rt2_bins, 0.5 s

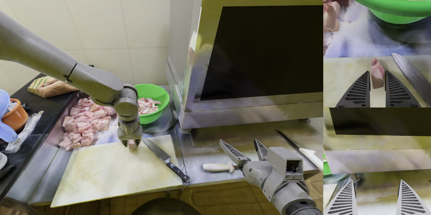R 345 -263 195, 93 -1 -37, -1 -100 2, 119. L 432 183 48, 15 13 -98, 15 -98 -11, 43. Base. Camera 59 27 625, 75 1 -66, 1 -100 0

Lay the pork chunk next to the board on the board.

0 128 128 128 128 128 128 2 127 127 133 129 129 128 157 128 128 128
